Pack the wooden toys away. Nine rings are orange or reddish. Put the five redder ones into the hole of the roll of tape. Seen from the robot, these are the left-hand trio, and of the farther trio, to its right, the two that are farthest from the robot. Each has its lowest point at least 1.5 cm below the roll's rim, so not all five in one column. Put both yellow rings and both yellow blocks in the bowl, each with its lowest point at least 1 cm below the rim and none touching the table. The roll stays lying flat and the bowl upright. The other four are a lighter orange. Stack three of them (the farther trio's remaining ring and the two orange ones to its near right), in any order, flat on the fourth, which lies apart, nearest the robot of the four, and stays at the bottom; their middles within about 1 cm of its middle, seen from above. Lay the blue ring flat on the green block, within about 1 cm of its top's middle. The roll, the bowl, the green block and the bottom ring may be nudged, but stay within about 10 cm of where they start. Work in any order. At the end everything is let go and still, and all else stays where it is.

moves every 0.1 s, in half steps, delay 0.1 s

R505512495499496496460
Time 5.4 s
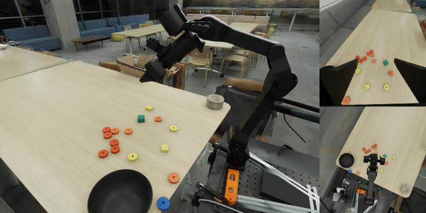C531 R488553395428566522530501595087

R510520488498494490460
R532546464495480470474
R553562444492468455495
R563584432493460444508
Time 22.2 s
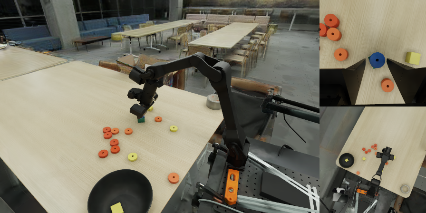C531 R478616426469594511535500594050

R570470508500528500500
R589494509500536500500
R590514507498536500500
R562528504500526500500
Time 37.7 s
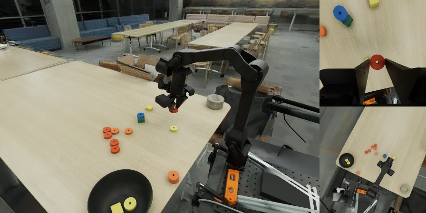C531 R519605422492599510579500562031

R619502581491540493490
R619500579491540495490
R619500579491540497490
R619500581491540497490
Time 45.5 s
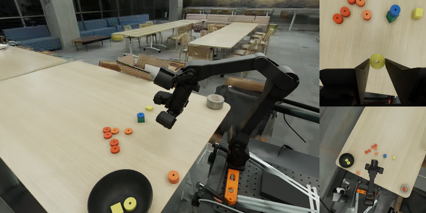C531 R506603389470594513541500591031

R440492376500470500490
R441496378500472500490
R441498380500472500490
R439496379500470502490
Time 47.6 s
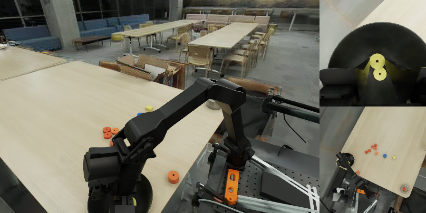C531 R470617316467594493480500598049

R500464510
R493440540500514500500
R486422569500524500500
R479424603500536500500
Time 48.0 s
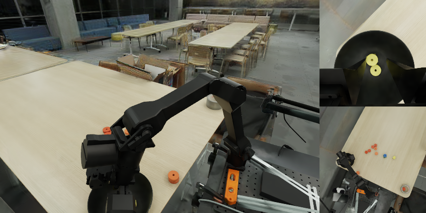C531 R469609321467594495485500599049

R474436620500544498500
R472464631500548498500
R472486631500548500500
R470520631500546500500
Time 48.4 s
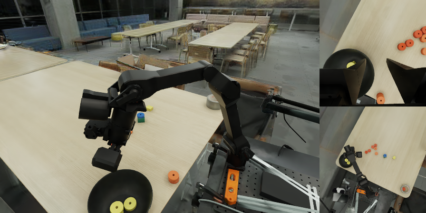C531 R464598345467594505516500599049

R467542629500546500500
R473566614500542500500
R476578597500536500500
R485566557498522500500
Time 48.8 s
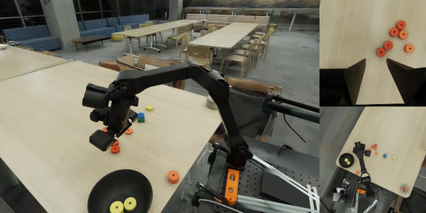C531 R458607370470594515545500589049

R493550530500512500500
R497524509
R498508502
hold
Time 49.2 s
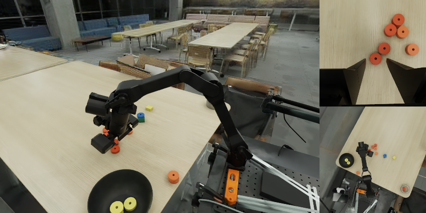C531 R456616376471594518552500586049

hold
R500514500
R500530500
R500534500
R498530500
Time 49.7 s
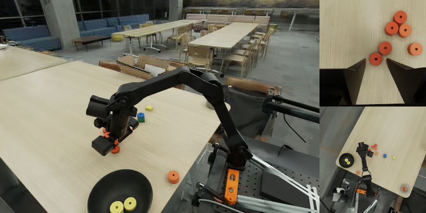C531 R457619376471594518552500585049

R500522502
R500516502
R500506500
hold
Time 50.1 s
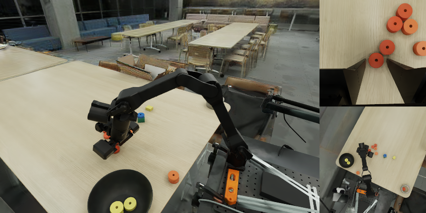C531 R456623376471594518552500585049

hold
hold
R502502500498500498460
R502502500498500500460
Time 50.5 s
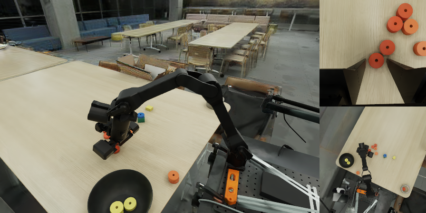C531 R456623376471594518552500585042

R500500500498500500465
R500500500500500500469
R500482500500500500469
R500464500500500500469
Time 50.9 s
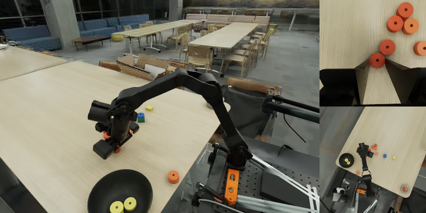C531 R457623376472594517552500585031

R511438506500502500490
R520418513498504498490
R551416536497512496490
R577422556497518494490
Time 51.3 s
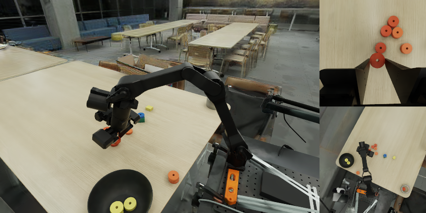C531 R459610378473595517554500584031

R598452573495524493490
R607476579495526493490
R611496580495526493490
R611502578493526493490
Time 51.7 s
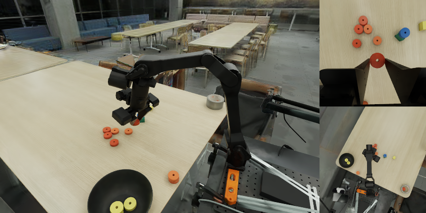C531 R479601393480596518568500574031

R611502578493526493490
R611502580493528493490
R609500581493528495490
R609502581493526495490
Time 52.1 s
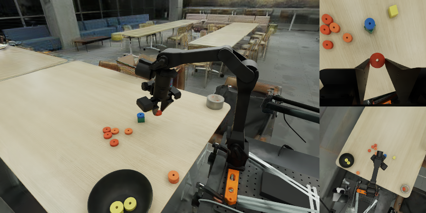C531 R501600410488598517581500559031

R611502580493526495490
R611502578491526495490
R611500580491526495490
R611500580493526495490
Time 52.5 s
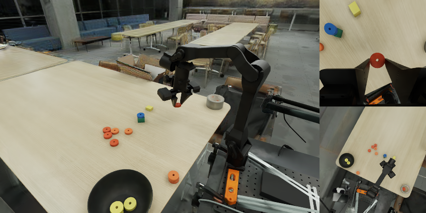C531 R524601426494599513590500543031

R609500579493526497490
R609498579491526497490
R609498581491528497490
R609498581491528497490
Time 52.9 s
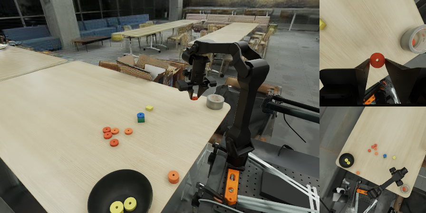C531 R546600442498600508597500525031

R609502579492526499490
R609504581492526499490
R597526571492524499490
R584544563494522499490
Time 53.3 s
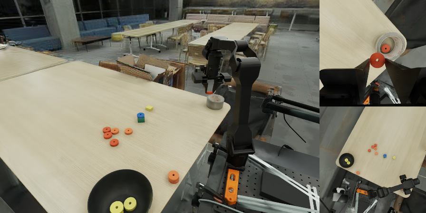C531 R570603460500600501600500504031

R554552542496512501490
R529550526498506500490
R510538509
R503526504
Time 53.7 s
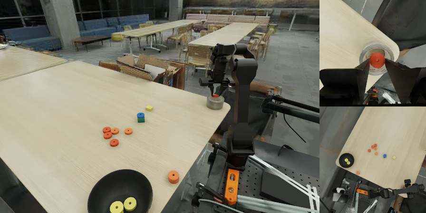C531 R578613466500600499600500498031

R500512500
hold
hold
hold
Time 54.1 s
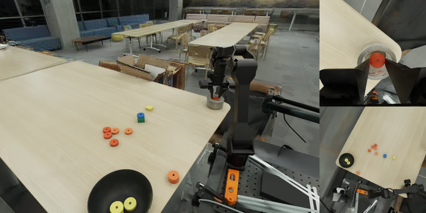C531 R578614466500600499600500498031

hold
R500498502500500500514
R500498500500500500510
R498482500500500500510
R493468497
R463466496506488501500
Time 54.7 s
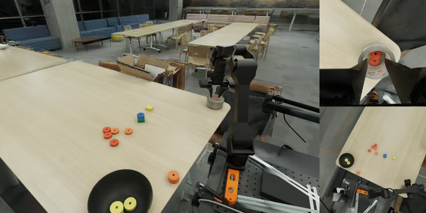C531 R578612466500600499600500498040

R436474491508478501500
R396486487513466502500
R375494483513460502500
R361498481515456504500
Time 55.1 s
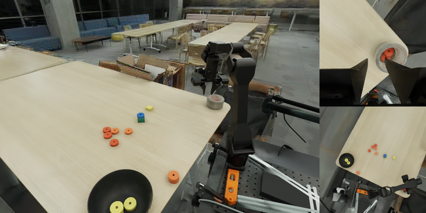C531 R559608463499600506598500519040

R361498481515456506500
R361498481515456506500
R359498482515456506500
R359498480514456508500
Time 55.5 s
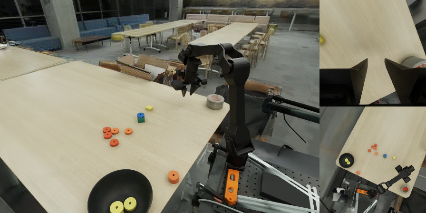C531 R530607459492599515588500548040

R359498480514454510500
R359496482512454510500
R359496482512454510500
R373512483510460510500
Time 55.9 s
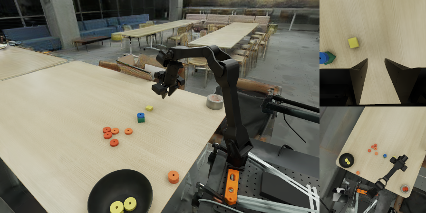C531 R505607455482597518571500570040

R390530484508466509500
R432540491505480505500
R463540496503488504500
R488522500
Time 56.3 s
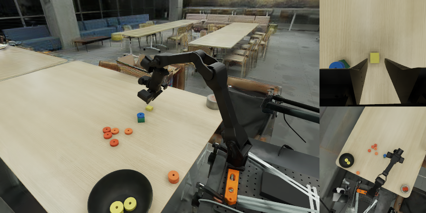C531 R487613452473595518555500583040

R496508501
hold
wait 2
R498512500
R498528500
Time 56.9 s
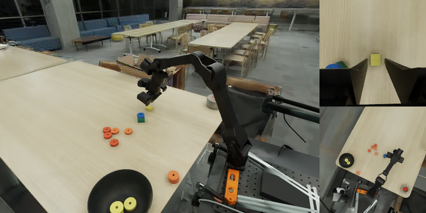C531 R486616453472594518554500584040

R500532502
R500532502
R500522502
R500514500
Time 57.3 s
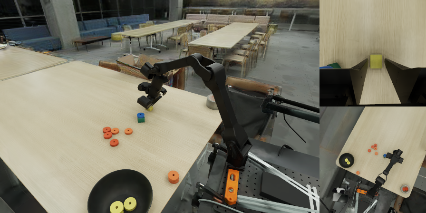C531 R486622453472594518554500584040

R500506500
hold
hold
hold
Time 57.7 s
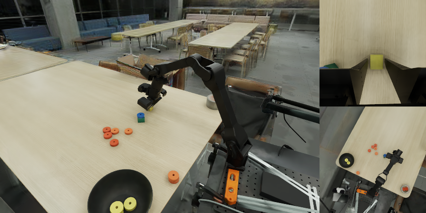C531 R486623453472594518554500584040

R500500500500500500460
R500500500500500500460
R500500500500500500474
R500500500500500500477
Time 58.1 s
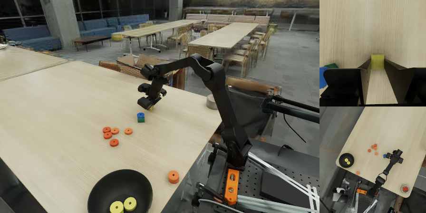C531 R486623453472594518554500584023

R499482496502498500477
R500464490500498500477
R501434457500494498490
R497412425500488498490
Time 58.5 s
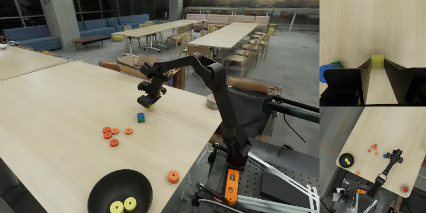C531 R486618451472594517553500585023

R495410387500482498490
R494414369500478498490
R494444359498476498490
R496470357498476498490
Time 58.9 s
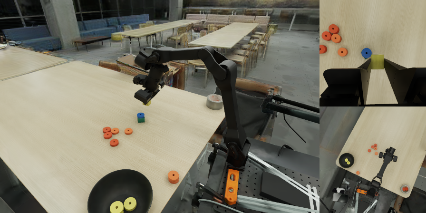C531 R484601428471595513541500591023

R496494359497478496490
R494500357499478496490
R494500359500478498490
R494500359500476498490
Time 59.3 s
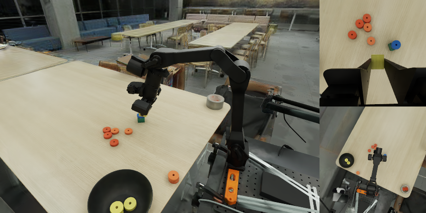C531 R483598395471596507523500597023

R494500359500476498490
R494502359499478496490
R494500359497478496490
R494498359498478498490
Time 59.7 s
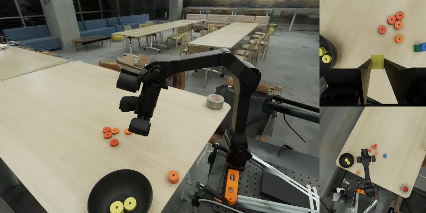C531 R481598370472596502508500600023

R494500359500476498490
R494502359502476498490
R492520361500478498490
R491540366500480498490
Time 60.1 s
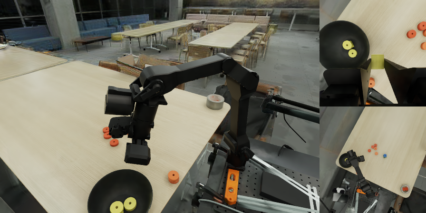C531 R480599341474597498491500600023

R492558394500484498490
R492568420500486498490
R495564460500494500490
R500560486
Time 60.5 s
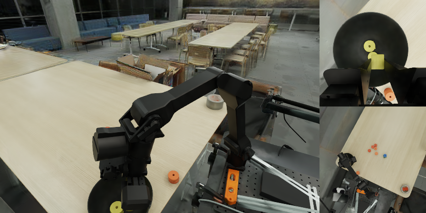C531 R479611322476597495480500598023

R498538498
R498526500
R498510500
R500504502
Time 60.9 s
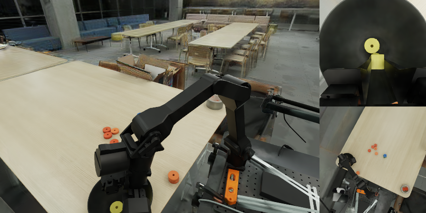C531 R479618321476597495480500598023

hold
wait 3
R500498500500500500526
R500498500500500500526
R500482502500500500524
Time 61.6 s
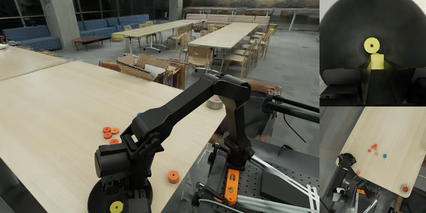C531 R479618321476597495480500598045

R500468502
R490438524500504500500
R483420545498506502500
R469412580499512504500
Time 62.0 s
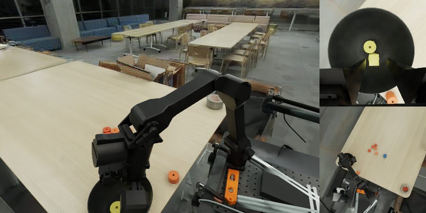C531 R477608325475597496483500599050

R459416602501514504500
R452440620501518504500
R450464624501518504500
R450492624501518504500
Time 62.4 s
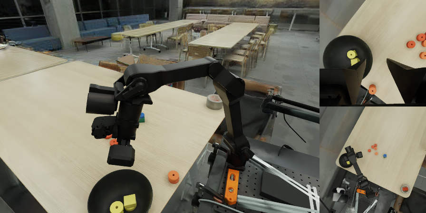C531 R469595345472596498493500600050

R450506622501518506500
R448534623501518506500
R446558621501518506500
R453576605501514504500
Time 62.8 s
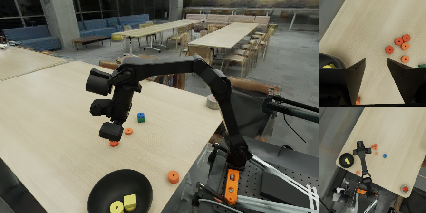C531 R457601373468595503508499600050

R461584590500512502500
R475568553498508502500
R487550529
R495522509
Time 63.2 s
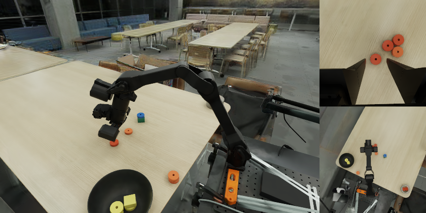C531 R452614385467594505514500599050

R498506502
hold
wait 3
R500514500
R500528500
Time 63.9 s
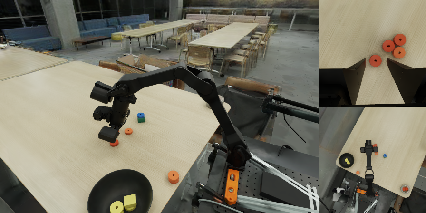C531 R452616386467594504514500599050

R502536500
R500532500
R500524500
R500516500
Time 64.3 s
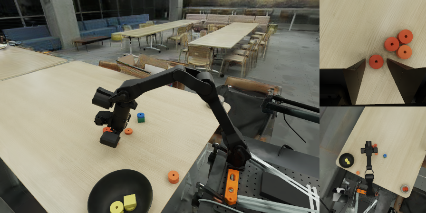C531 R452622386467594504514500599050

R500508500
R500506500
hold
hold
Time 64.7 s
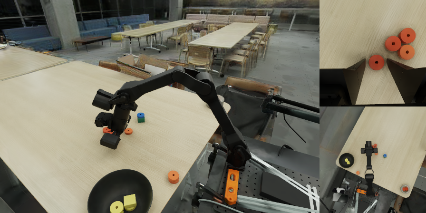C531 R452623386467594504514500599050

hold
R502500500502500498460
R502500500502500498460
R500500500500500500466
R500500500500500500469
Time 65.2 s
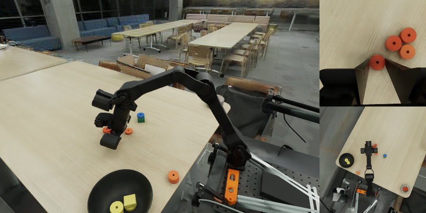C531 R452623385467594505514500599031

R507482503500502500469
R509462505500502500469
R538436522499512496490
R564416540499522494490
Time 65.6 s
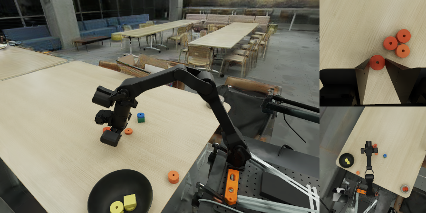C531 R455616387468595505516500599031

R595420559499532492490
R613434570497538492490
R624466574496540490490
R624490574496540490490
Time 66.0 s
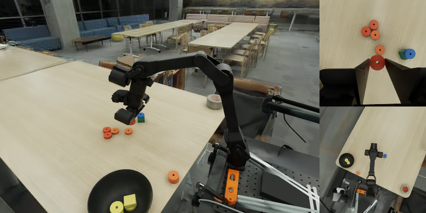C531 R476602400475596511540500592031

R622502572494540491490
R622502574495542493490
R622502572495542493490
R622502572494540491490
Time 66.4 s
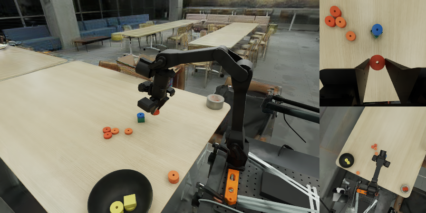C531 R501602416484598514565500576031

R622500572492540491490
R624500572493540493490
R624500572493540495490
R622500572491540495490
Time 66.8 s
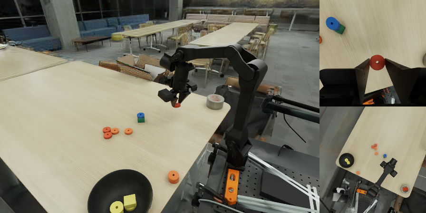C531 R523602429492599512582499557031

R622500572491540495490
R622498572491540495490
R622500570491540495490
R620498571491540497490
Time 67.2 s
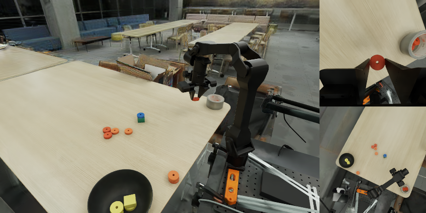C531 R547602444498600508595500532031

R620498571491540497490
R617498569491540497490
R595514555492532499490
R570528543494522501490
